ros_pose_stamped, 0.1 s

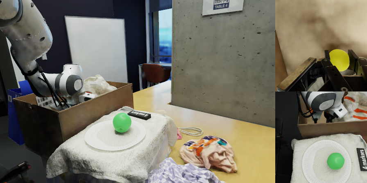R 640 248 60, -3 0 -100, 11 99 0, 38. Camera 173 -404 481, 81 52 -27, 53 -85 -4
pose: {position: {x: 0.6401, y: 0.2477, z: 0.0599}, orientation: {x: -0.053, y: -0.998, z: -0.002, w: 0.016}}
gripper: {position: 0.0379}

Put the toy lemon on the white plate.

pose: {position: {x: 0.6314, y: 0.2456, z: 0.1368}, orientation: {x: -0.049, y: -0.999, z: -0.005, w: 0.019}}
gripper: {position: 0.0006}
